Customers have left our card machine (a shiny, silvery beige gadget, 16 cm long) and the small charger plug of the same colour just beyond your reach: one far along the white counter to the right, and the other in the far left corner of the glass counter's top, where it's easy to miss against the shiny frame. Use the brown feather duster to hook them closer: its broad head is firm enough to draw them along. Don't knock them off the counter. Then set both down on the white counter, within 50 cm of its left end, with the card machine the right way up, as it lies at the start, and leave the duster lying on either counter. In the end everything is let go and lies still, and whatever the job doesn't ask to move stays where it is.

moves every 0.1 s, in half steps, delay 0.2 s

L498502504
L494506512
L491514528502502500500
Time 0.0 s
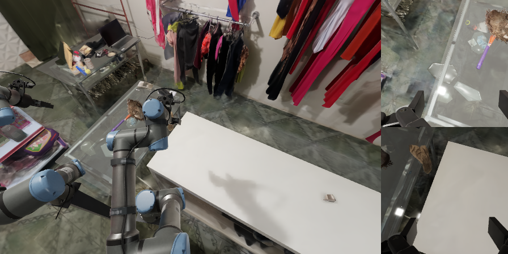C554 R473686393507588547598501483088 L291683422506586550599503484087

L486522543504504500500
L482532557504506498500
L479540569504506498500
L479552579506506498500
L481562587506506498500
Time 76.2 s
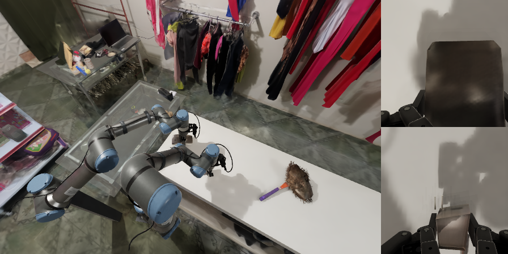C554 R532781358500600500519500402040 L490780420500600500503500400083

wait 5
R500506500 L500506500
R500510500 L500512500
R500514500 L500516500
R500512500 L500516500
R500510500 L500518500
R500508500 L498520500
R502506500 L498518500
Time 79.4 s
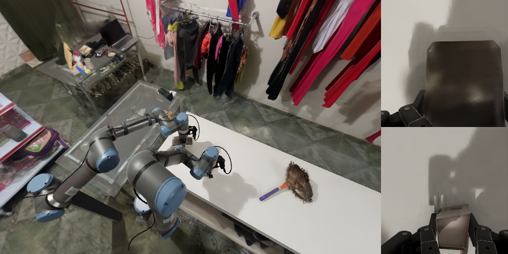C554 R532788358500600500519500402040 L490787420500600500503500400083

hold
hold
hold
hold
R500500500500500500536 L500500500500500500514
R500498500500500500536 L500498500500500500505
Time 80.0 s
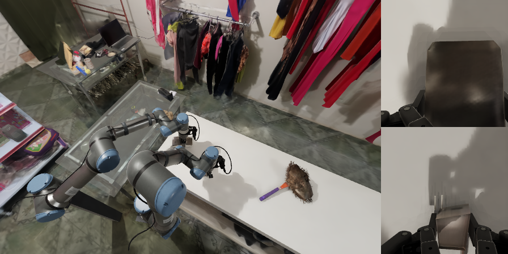C554 R532788358500600500519500402040 L490788420500600500503500400083

R500486500500500500536 L506488500500500500505
R500476500500500500526 L510478500
R502470502500500500514 L512476500
R502470502 L508476500
R502468502 L504474500
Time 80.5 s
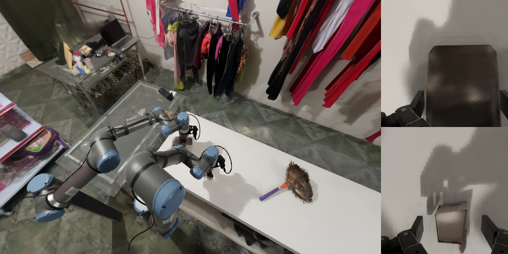C554 R532785358500600500519500402075 L491785420500600500503500400087

R502470502 L502474500
R502470502 L500472500
R502468502 L500466502
R502468502 L498470500
R502468502 L498466502
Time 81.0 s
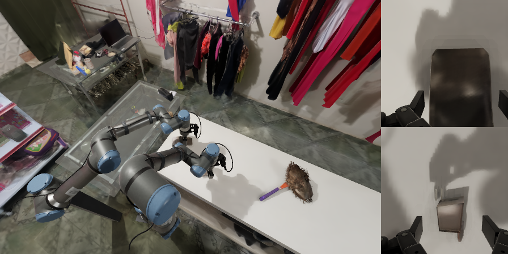C554 R532779358500600499519500402075 L492779420500600500503500400087

R502468500 L496464502
R502468502 L496464502
R500468502 L496464502
R502468502 L498462502
R502468500 L498464502
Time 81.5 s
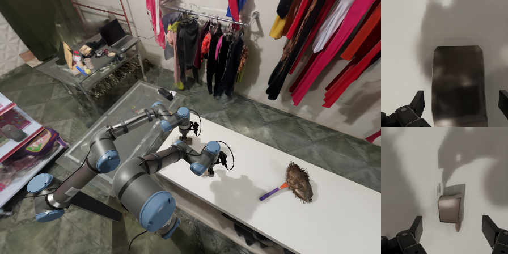C554 R532771358500600499519500402075 L492772420500600500503500400087

R502470500 L498464502
R500468500 L496464502
R502468502 L496464502
R502480502 L496478502
R502492502 L498488502
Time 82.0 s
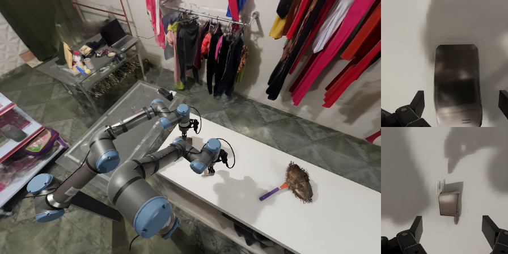C554 R532765358500600499519500402075 L491765420500600500503500400087

L498494502
L498496502
L498496502
hold
hold
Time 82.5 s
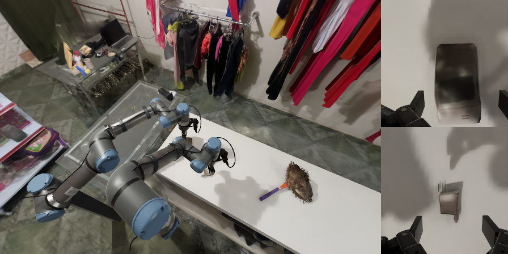C554 R532765358500600500519500402075 L491765420500600500503500400087

hold
hold
hold
hold
hold
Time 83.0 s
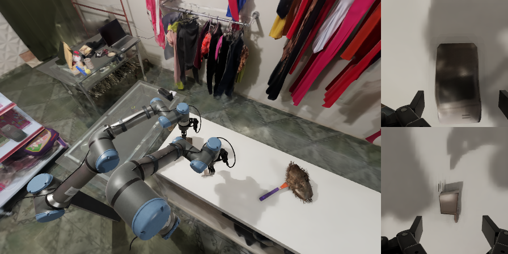C554 R532764358500600500519500402075 L491764420500600500503500400087

hold
hold
hold
hold
hold
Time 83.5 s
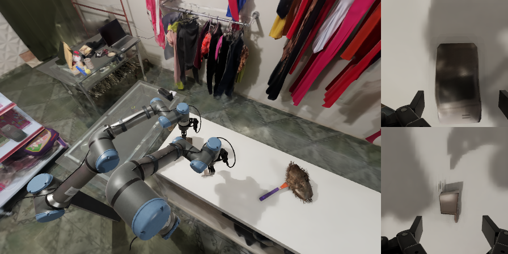C554 R532764358500600500519500402075 L491764420500600500503500400087

hold
hold
hold
hold
hold
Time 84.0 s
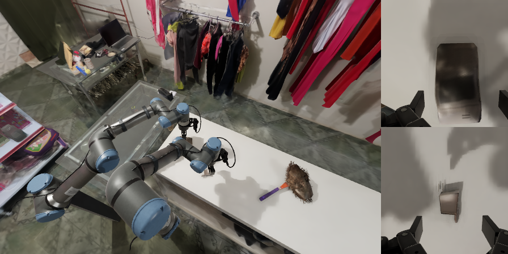C554 R532764358500600500519500402075 L491764420500600500503500400087

done
